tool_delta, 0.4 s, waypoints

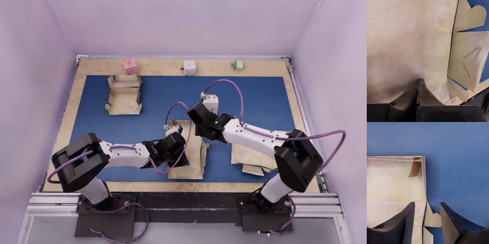R 90 869 449, 0 77 64, 100 2 -2, 33. L 17 939 331, 49 80 35, 86 -51 -4, 0. Camera 959, 0 88 48, 100 0 0

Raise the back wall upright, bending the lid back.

R490493540503501500501 L499493502504500501500
